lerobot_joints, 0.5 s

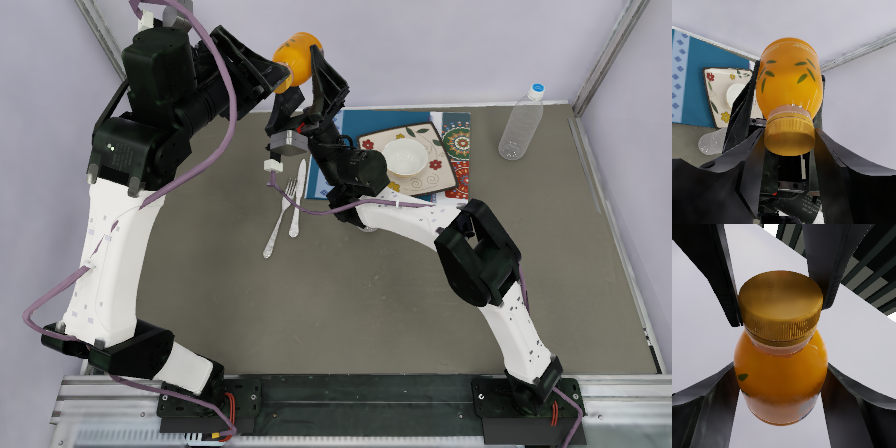R joints 48 127 100 81 1 -67, 417 98 462, 41 41 81, -21 -83 52, 62. L joints -21 87 122 -50 3 -47, 360 132 488, 88 -39 -26, -10 -69 71, 39. Camera -162 10 959, 50 5 -86, 1 -100 -5
{"right_j1.pos": 48.3, "right_j2.pos": 126.7, "right_j3.pos": 100.2, "right_j4.pos": 81.3, "right_j5.pos": 1.3, "right_j6.pos": -67.0, "right_grip.pos": 71, "left_j1.pos": -21.0, "left_j2.pos": 86.6, "left_j3.pos": 122.2, "left_j4.pos": -50.3, "left_j5.pos": 2.8, "left_j6.pos": -46.8, "left_grip.pos": 45}

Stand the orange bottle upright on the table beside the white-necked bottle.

{"right_j1.pos": 48.5, "right_j2.pos": 126.6, "right_j3.pos": 100.1, "right_j4.pos": 80.8, "right_j5.pos": 0.4, "right_j6.pos": -67.0, "right_grip.pos": 25, "left_j1.pos": -22.3, "left_j2.pos": 87.4, "left_j3.pos": 124.2, "left_j4.pos": -51.0, "left_j5.pos": 1.9, "left_j6.pos": -40.9, "left_grip.pos": 33}
